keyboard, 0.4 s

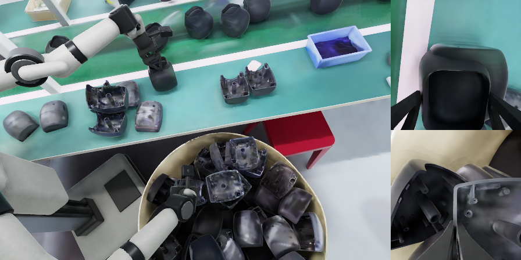R -153 841 103, -46 83 30, 88 48 2, 3. L -211 646 570, 28 95 -15, 34 -24 -91, 70. Camera 752, -9 92 39, 100 10 0

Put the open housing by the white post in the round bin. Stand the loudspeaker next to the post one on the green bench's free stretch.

R> z34 L> d1 s1 z19
